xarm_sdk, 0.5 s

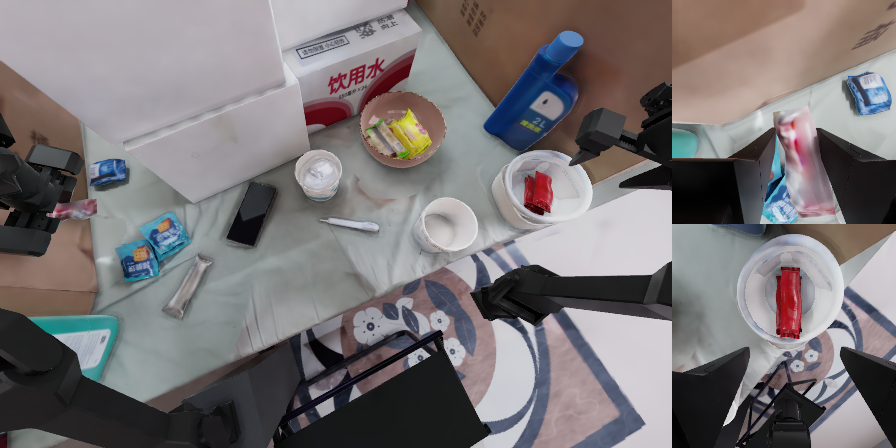R 154 -506 205, 5 -6 -100, -79 -62 -1, 85. L 475 444 155, 19 43 -88, 91 -40 0, 34. Camera 117 20 594, 30 -12 -95, -37 -93 0
right.set_servo_cartesian([153.7, -506.4, 205.0, -179.7, -4.5, -52.0])
right.set_gripper_position(843)
left.set_servo_cartesian([474.9, 443.5, 154.7, -179.7, -27.9, 66.0])
left.set_gripper_position(339)

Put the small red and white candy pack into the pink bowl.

right.set_servo_cartesian([153.7, -506.5, 205.2, -179.8, -4.6, -52.0])
right.set_gripper_position(850)
left.set_servo_cartesian([459.9, 438.7, 199.8, -181.0, -28.2, 66.7])
left.set_gripper_position(306)
